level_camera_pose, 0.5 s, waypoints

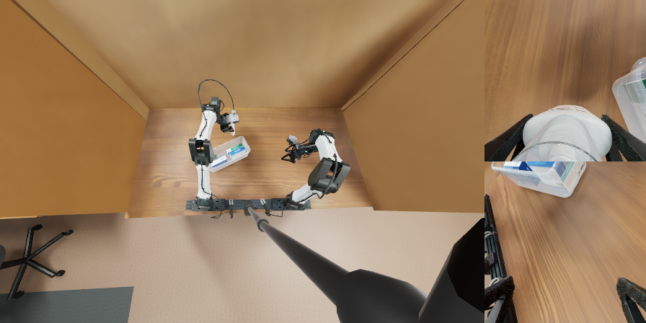R 267 771 306, -72 69 1, 45 46 76, 92. L -66 801 523, 55 82 14, 14 8 -99, 61. Camera 922, 0 95 32, 100 0 0
R567693327428569501545546576092 L483700381555582514514508401061

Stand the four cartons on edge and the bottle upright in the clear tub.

R567693327428569501545546576093 L474688377545582535557504418051
